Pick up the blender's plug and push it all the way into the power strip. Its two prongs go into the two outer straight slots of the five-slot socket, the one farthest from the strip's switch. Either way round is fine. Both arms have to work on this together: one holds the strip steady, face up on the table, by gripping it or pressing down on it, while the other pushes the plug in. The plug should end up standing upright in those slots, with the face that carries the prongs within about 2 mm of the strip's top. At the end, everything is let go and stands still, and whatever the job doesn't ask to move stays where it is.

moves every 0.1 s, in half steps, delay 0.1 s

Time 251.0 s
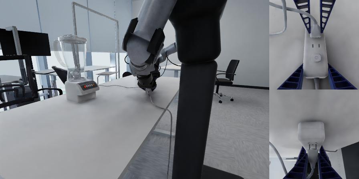C515 R529556497481570432596498471021e583477511 L525564486523559577596500471045e506495372

hold
hold
hold
hold
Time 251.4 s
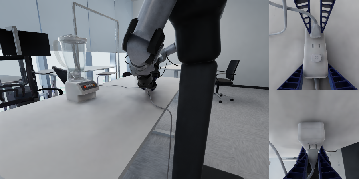C515 R530556497481570432596498471021e583477511 L525564486523559577596500471045e506495372

R501504502500500500490
R501508502
R500508500
R500510500
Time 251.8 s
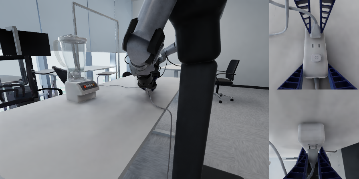C515 R530557497481570431596498471020e583477511 L525564486523559577596500471045e506495372

R500512500
R500514500
R500516500
R499512498
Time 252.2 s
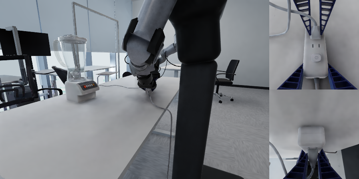C515 R530558497481570431596498471020e581477510 L525564486523559577596500471045e506495372

R499512498
R499512498
R499512498
R499512498
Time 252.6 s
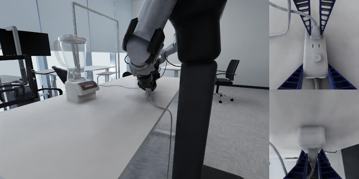C515 R530558497481570431596498472020e580477510 L525564486523559577596500471045e506495372

R500500500500500500490
hold
hold
hold
R504490512500500500522 L500500500500500500525
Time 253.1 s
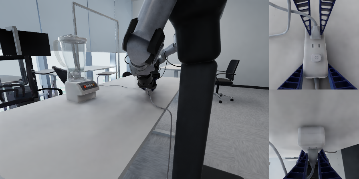C515 R530558497481570431596498472020e580477511 L525564486523559577596500471045e506495372

R507478523500500500522 L500500500500500500525
R507462532500500500515 L497480490500500500518
R504454534 L495462480
R504446543 L492432466
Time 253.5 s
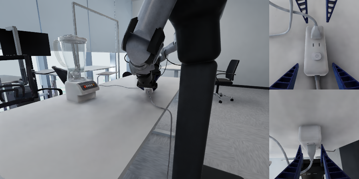C515 R532554503482571432596497472041e581474513 L524562485523559577596501471069e505495369

R506442548 L489410456
R501464529 L495438476
R496488504 L503478496
R495496494
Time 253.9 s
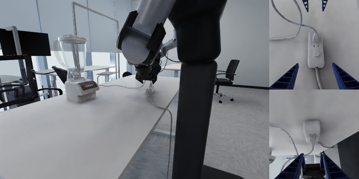C515 R534546511481571432596497471041e580470516 L522549479523559578596501471069e503494360

R495496494
R496496491
R497498495
hold
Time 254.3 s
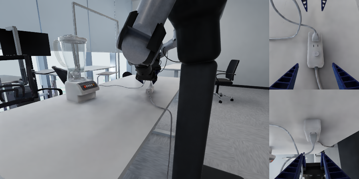C515 R533545511481570431596498471041e580470516 L523549478523559578596500471069e503494360

hold
hold
hold
hold
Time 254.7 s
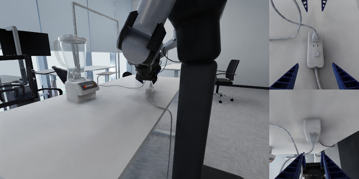C515 R533545511481570431596498471041e580470516 L523549478523559577596500471069e503494360

hold
hold
hold
hold
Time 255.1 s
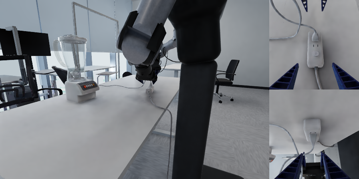C515 R533545511481570431596498472041e580470516 L523549478523559577596500471069e503494360

hold
hold
hold
hold
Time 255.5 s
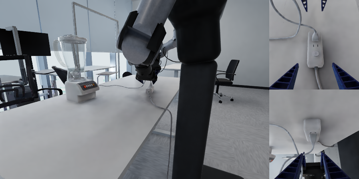C515 R533545511481570431596498472041e580470516 L523549478523559577596500471069e503494360

hold
hold
hold
hold
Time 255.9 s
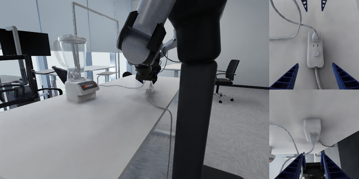C515 R533545511481570431596498472041e580470516 L523549478523559577596500471069e503494360

done
